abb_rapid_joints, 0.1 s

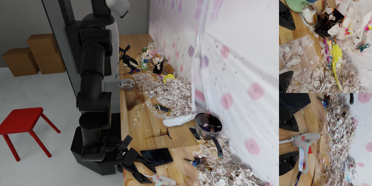R joints -4 -68 100 -77 -94 -81 -34, 214 -637 24, 75 -55 -37, -57 -82 9, 48. L joints 55 8 28 -136 10 23 -31, 266 337 94, 78 -22 -58, -28 -96 -2, 92. Camera 115 -909 742, 10 79 -61, 99 -13 0
T_ROB_R: MoveAbsJ [-4.4,-68.4,100.4,-77.1,-94.0,-81.2,-34.0], vmax, fine, tool0;
T_ROB_R: g_MoveTo 47.6;
T_ROB_L: MoveAbsJ [54.7,7.8,28.3,-135.6,10.1,22.7,-30.7], vmax, fine, tool0;
T_ROB_L: g_MoveTo 92.4;

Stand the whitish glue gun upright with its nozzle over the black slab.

T_ROB_R: MoveAbsJ [-4.2,-66.9,98.2,-74.6,-98.3,-79.1,-29.4], vmax, fine, tool0;
T_ROB_R: g_MoveTo 42.4;
